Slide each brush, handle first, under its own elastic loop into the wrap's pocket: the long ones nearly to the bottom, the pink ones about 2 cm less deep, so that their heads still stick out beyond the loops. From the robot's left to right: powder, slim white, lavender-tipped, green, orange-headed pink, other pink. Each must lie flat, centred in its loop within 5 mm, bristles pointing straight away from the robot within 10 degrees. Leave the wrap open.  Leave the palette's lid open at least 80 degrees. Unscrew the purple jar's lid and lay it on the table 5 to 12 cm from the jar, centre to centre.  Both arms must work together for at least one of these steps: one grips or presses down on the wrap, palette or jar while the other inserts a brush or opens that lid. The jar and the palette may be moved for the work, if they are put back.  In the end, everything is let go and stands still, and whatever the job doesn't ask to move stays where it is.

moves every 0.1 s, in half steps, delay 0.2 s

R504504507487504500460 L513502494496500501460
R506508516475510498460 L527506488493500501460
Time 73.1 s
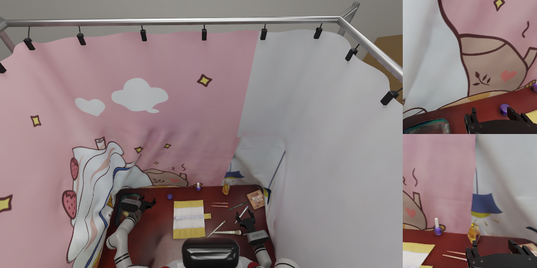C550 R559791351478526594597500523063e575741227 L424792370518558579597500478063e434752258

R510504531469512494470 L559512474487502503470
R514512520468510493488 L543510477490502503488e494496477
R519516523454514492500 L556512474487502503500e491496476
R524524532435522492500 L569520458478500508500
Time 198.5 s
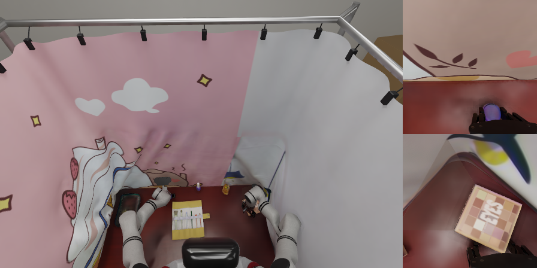C550 R574826362512599510568499427060e591728311 L448823387499592538600500503034e428724311

hold
R512500508500492500500 L500486500
R526500515500484500500 L500470500
R533498524500488500500 L497452505501504502490
R533500527500490500500 L495446504501506502490
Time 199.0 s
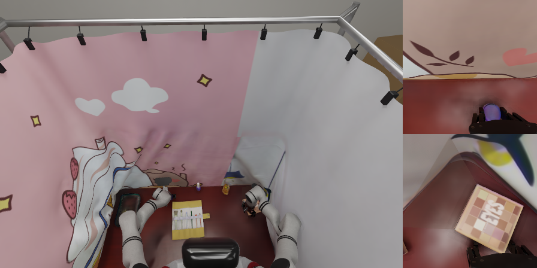C550 R576826363511599511572500430060e591728311 L450822386500593537600500502034e427724311

R530498530501492502500 L504440502503508500490
R527498529501496502500 L506436498503510500490
R523498528502498499500 L522432489501528502490
R516500523500496500500 L534432482501544502490
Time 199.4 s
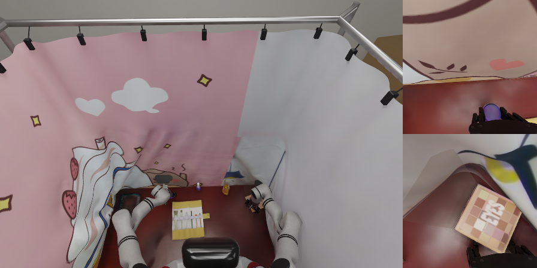C550 R582826369510599512577500436060e591726313 L452812384502593537600500496034e422719311

R503502510 L544432478503548500490
L543432477503546500490
R486490480500500500492 L545432475502546499490
R479478463500500500492 L547430479503548500490e488474502
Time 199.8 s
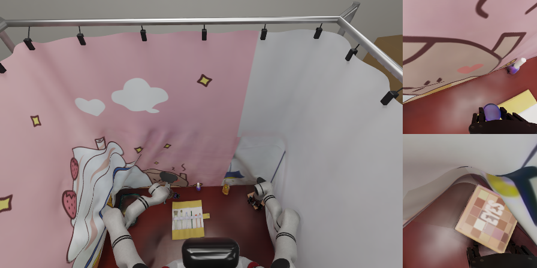C550 R586826373510599512578500437060e590724315 L461800378513593534594500465034e416712310

R482450442499500498495 L546434480503544500490e495478504
R485426432 L543440480502540499490
R462414446511482491500 L534448485503534500490
R442410460522468486500 L529454488503528500490
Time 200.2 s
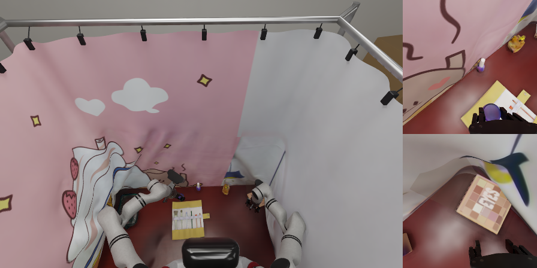C550 R579818365509599513578501437053e597724311 L472788371524593527576499435034e414707311

R418414474531456484500 L522464495503522500490
R415418485534452482500e479508510 L516470500503516500490
R401426491538448483500e460518518 L505482503503508500490
R393436491540448485500 L499488508
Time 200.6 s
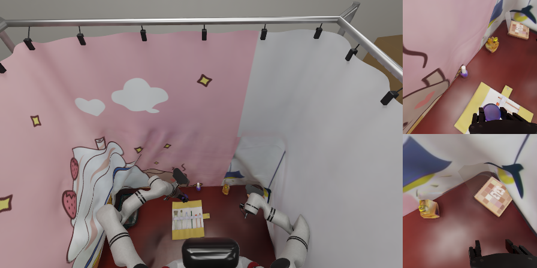C550 R565799358512594533591503458053e602721309 L478781367530593522561499421034e414704312

R408456493543444498500 L495492509
R422470500547440513500 L495492509
R442484496546442514500 L496492508
R441486498546440514500 L496492508
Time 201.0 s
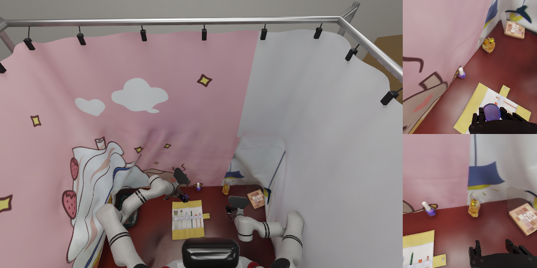C550 R544788357497578563600505499053e599724308 L479780367530593521560499420034e415703313

R438490497546440514500e576504389 L498494507
R441494495547440513500e557516379 L500496506
R436500489544442512500 L498498504
R444490495539456512500
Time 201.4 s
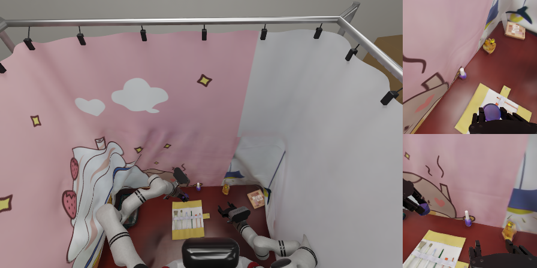C550 R530784358458550576589508544053e614725291 L478779367530593522560500420034e415703313

R453506487525464505500
R419512490523472509500
R378504501528478515500
R350484505530480527500
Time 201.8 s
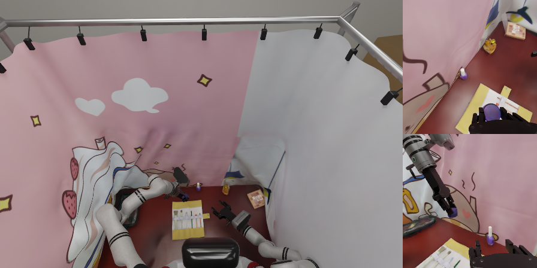C550 R520784357434528570573503568053e613731279 L478779368530593522560500420034e415703313

R356482509527482529500
R378482514520486520500e391548534
R396482519513490512500e406534519
R424492527505496506492
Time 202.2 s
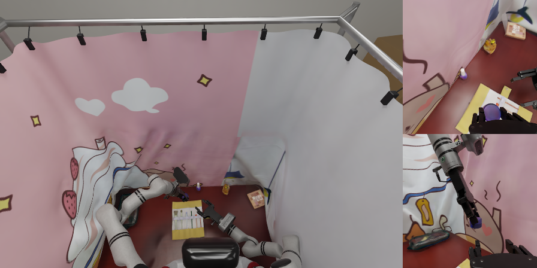C550 R495784360423506564564500577053e594741292 L478779368530593523560500420034e415703313

R435494531501498504492
R452494527500498503495
R461494519
R479496510501500502478
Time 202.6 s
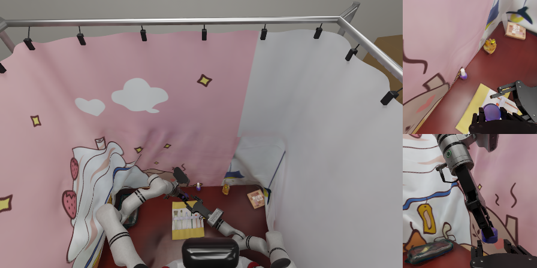C550 R481783366422500562562500578046e580745296 L478779368530593523560500420034e415703313

R490496501501500502478
R496498498498500501486
R496498498498500501491
R497498497500500500491
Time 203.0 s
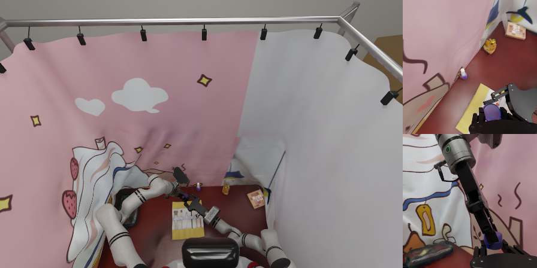C550 R477783368421500562562500579033e575745298 L478779368530593523560500420034e415703313

R499498498501500502490
R497498497
R497498497
hold
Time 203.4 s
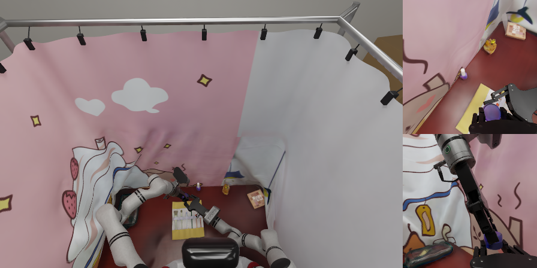C550 R477783368422500562562500578033e575745298 L478779368530593523560500420034e415703313

hold
hold
L503500500500486500490
L501500502500472500490
L501500502500460500490
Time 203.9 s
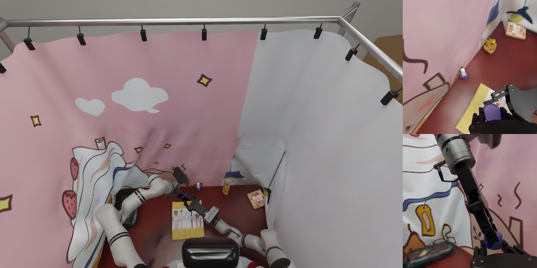C550 R477783368422500562562500578033e575745298 L478779368529593523562500421034e415703313

L501498502500450500490
L500498503501448502490
L500498503503448503490
L500500503503448503490
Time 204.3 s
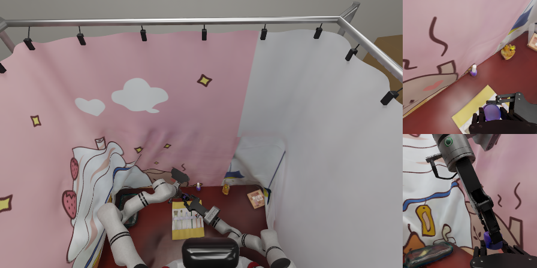C550 R477783368422500562562500578033e575745298 L478778368521593531585498447034e416703314

L500500503503448503490e542518519
L498498501503448503490e551520520
L498496501501446502490
L500496503501446502490
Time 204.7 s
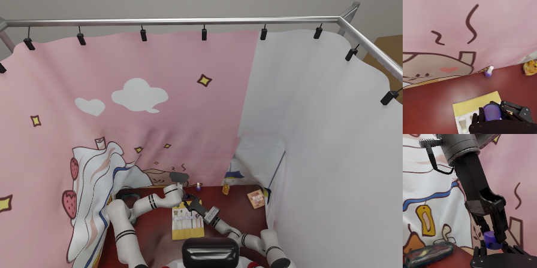C550 R477783368422500562562500578033e575745298 L478778368506593537599499486034e424704318

L500496503500446503490
L500494503500446503490
L500490503501446502490
L500490503503458503490
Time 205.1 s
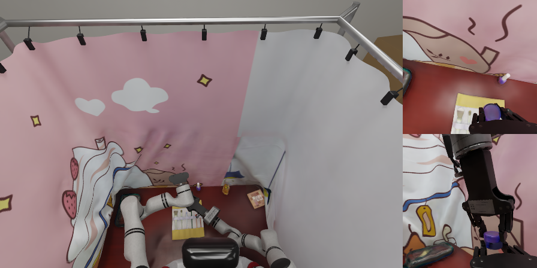C550 R477783368421499562562500579033e575745298 L477778368490593535596499528034e435706321

R501504502 L500492503501470502490
R501504502 L500494503501484502490
L500496503e510508499
hold
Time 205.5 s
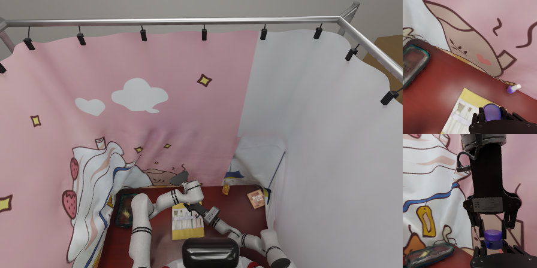C550 R477782368421499562562500579033e575745298 L477777368480593531584500554034e444705323

hold
hold
hold
L493478504
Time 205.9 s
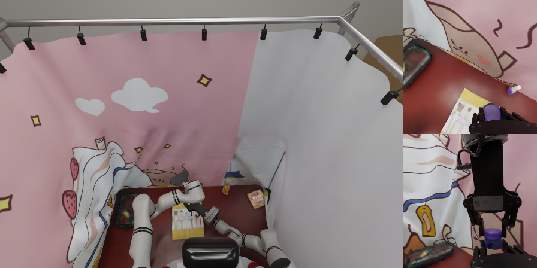C550 R477783368422499562562500578033e575745298 L477777368480593531584500555034e445706323

L488456505
L443472514
L402502520
L383548520498508501490
L399578517499520498490
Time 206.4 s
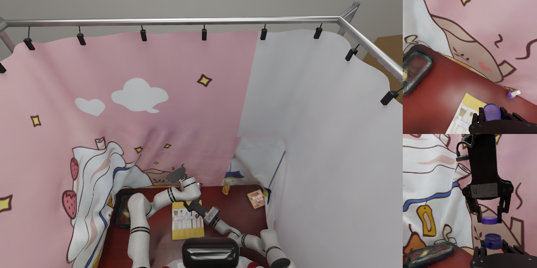C550 R477783368421499562562500579033e575745298 L470772370480592532584500554034e439704322

L411602506499524498490
L417608507500526500490
L426614505497528500490e447558437
L424614506497526500490e460556440
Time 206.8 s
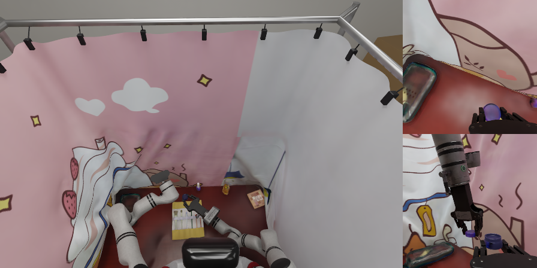C550 R477783368421499562562500579033e575745298 L450788375485592536592500539034e421712314

L436612502499524498490
L445606499500524497490
L467592499497512497490
L489582496
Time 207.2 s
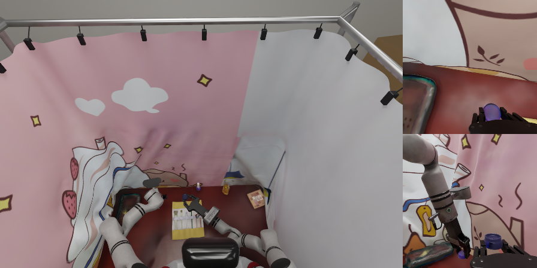C550 R477783368421499562562500579033e575745298 L435810377492592538598501518034e414721303

L512558498
L510538497
L507516499
L506506498
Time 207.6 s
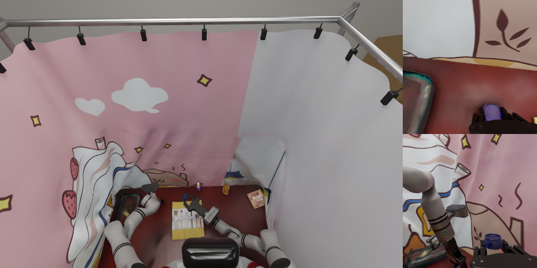C550 R477783368421499562562500579033e575745298 L432825377494593537599500516034e416727301

L504502499
L503502497
L505502496
L506500498
L503500497
hold
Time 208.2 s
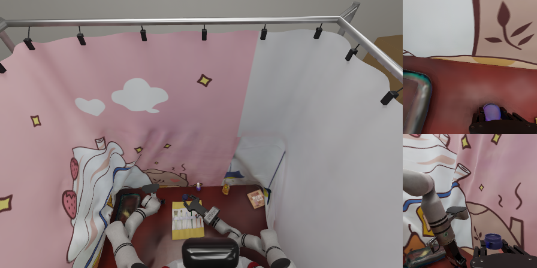C550 R477783368421499562562500579033e575745298 L432826377494593537599500516034e417727301

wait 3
L500500500500500500514
L500500500500500500514
L500500500500500500511
hold
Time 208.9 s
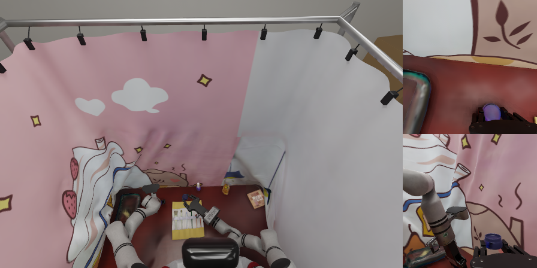C550 R477783368421499562562500579033e575745298 L432826377494593537599500516041e417727301

hold
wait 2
L500476500
L502452499
L517420501
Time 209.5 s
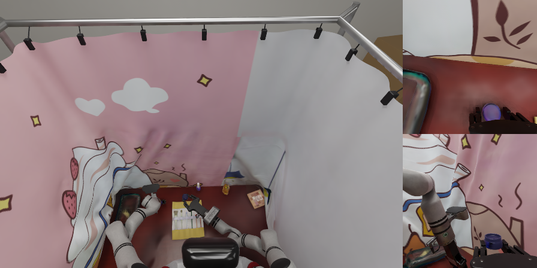C550 R477783368421499562562500579033e575745298 L433825377494593537599500515047e417727301

L536402496
L553386497
L556384495
L561382495e513468531
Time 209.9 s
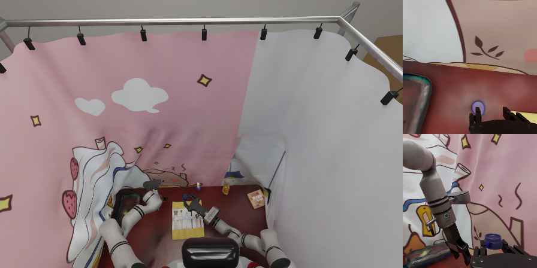C550 R477783368421499562562500579033e575745298 L439809375495593536599499516047e413721303

L563382494e522468536
L569388492
L572388492
L569420492503530500500
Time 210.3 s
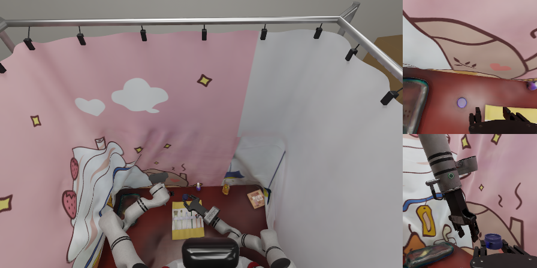C550 R477783368421499562562500579033e575745298 L452785373494593536599500516047e415713309

L563452488503556500500
L554484483500566500500
L554498486502574499500
L548508486500570497500e486514486
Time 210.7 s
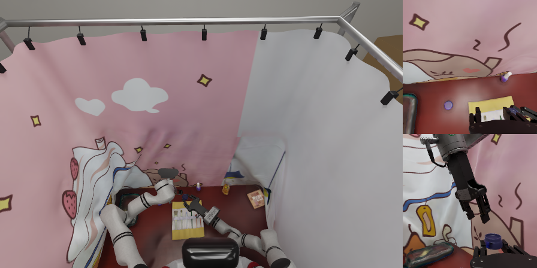C550 R477783368421499562562500579033e575745298 L466772370504593537599501488047e418706314

L542510488500564497500e494516490
L532524494499538498495
L524530501499514498495
L515538503
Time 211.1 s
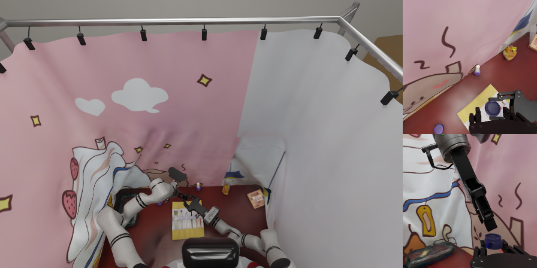C550 R477783368421499562562500579033e575745298 L475773367521593531581501442047e415708312

L509538508
L504524505500500500480
L503508503502500499480
L500500503502500499487
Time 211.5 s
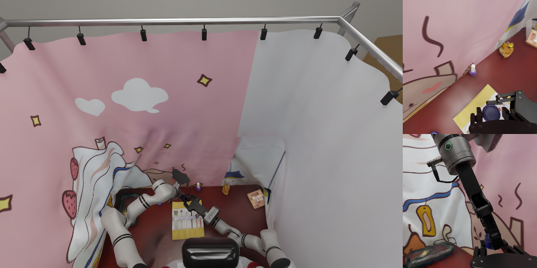C550 R477783368421499562562500579033e575745298 L478780368523593529579500438039e417711312

L501500502500500500490
L501500502500500500490
L501500502500500500490
hold
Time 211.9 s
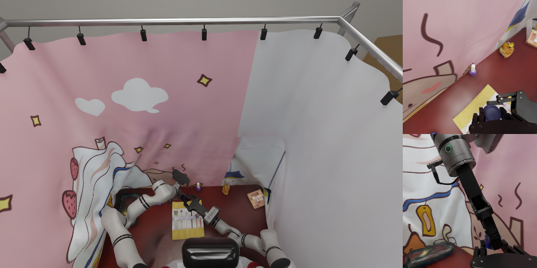C550 R477783368422499562562500578033e575745298 L478781368523593530579500439033e417712311

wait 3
R500498500500498500515
R500498500500498500515
R500500500500500500511
hold
hold
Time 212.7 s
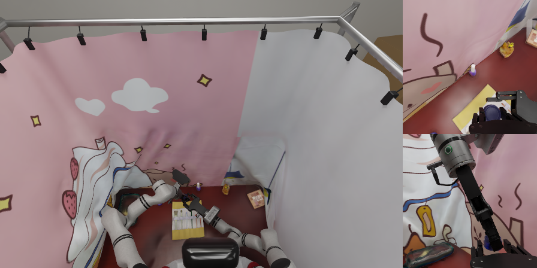C550 R477783368421499562562500579046e575745298 L478781368523593530579500439033e417712312

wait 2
R517502486
R535502473
R561504464 L485486513
R579504457 L470474523
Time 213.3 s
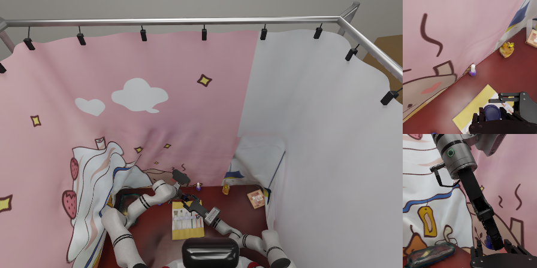C550 R478782366421499561561501579047e578745296 L478781368523593530579500439033e417712312

R602506466494512490500 L450500534500484500490
R618506476485522482500 L442534536500472500490
R625510484480526483500e595480392 L433576535498458501490
R625516487480524483500e571480386 L435602534497450500490
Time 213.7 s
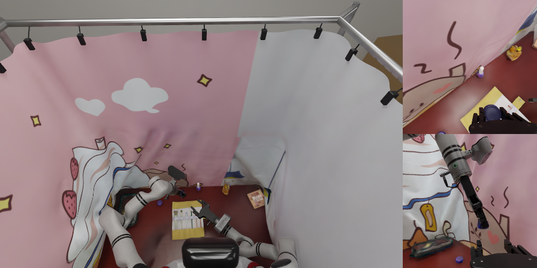C550 R494782358424504565565499576047e593744287 L471780374521592532583500444033e416711311

R592514488486518486500 L435614531497448500490
R562512490489512491500 L436612533500448500490
R528506492493506495500 L447606527500452500490
R512504498 L453602521500456500490
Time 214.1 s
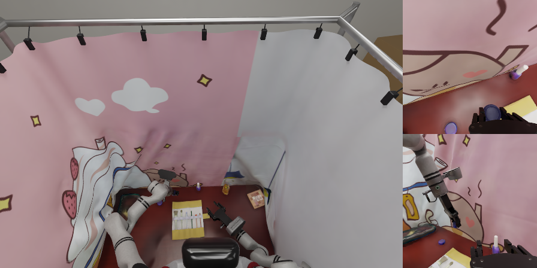C550 R515783356436518574576500565047e607740269 L457799383508593537598500478033e419720309

Re505496509 L476588512500476500490
Re505496512 L495576504
L504554502
L503538497
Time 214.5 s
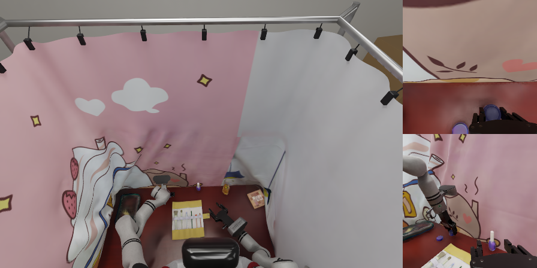C550 R517784355437521575577500564047e608740266 L448819387499592538600500503033e427727308

L507516499
L506506498
L503502497
L503502497
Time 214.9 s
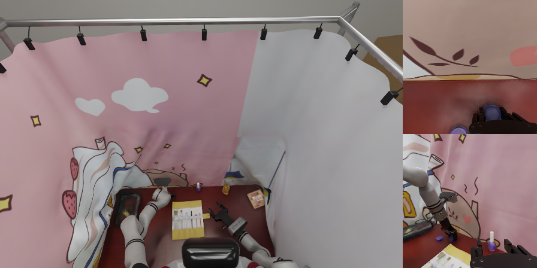C550 R517783355438521575577500564047e608740266 L448825387499592538600500503033e431729308

L502502496
L500502497
hold
hold
